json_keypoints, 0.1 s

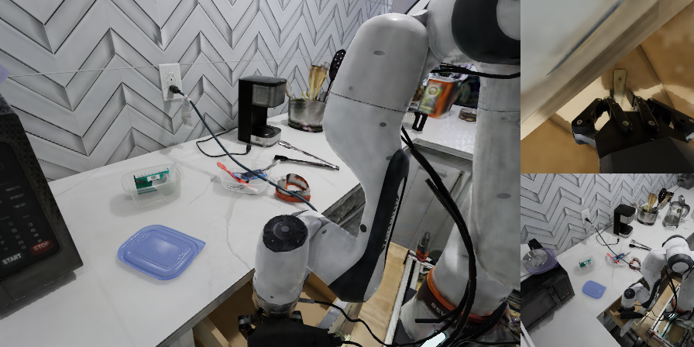R 288 245 -172, 1 0 -100, 73 69 0, 37. Camera 155 508 446, 49 -70 -52, -80 -60 5
{"arm": {"points": [287.0, 244.8, -51.8, 267.0, 225.1, -171.9, 308.5, 264.4, -171.7]}}

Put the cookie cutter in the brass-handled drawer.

{"arm": {"points": [285.2, 243.1, -41.7, 265.1, 223.8, -161.8, 306.3, 262.8, -161.5]}}
